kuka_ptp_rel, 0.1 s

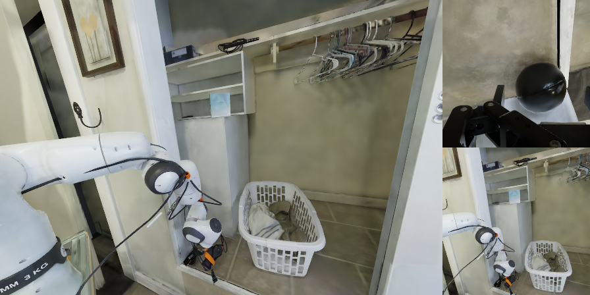R joints -11 88 13 -87 41 154 -145, 446 108 36, -18 52 -83, -98 -15 12, 88. Camera 158 -516 824, 68 70 -23, 70 -71 -9

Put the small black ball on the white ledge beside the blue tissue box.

PTP_REL {A1 0.16, A2 0.46, A3 0.05, A4 0.48, A5 -0.02, A6 0.02, A7 0.09}
